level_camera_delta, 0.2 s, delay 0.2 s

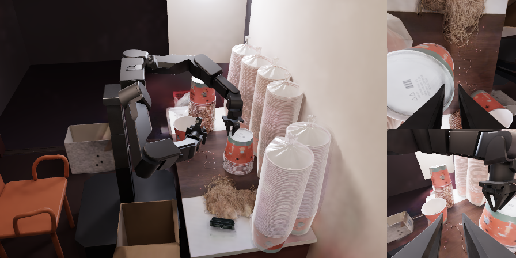R 33 978 1444, 25 8 96, 95 14 -26, 32. L 193 1057 1499, -10 98 -18, -99 -12 -12, 22. Camera 1277, 0 56 83, 100 0 0

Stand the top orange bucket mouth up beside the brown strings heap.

R500500500500500500501 L499500498499500501501
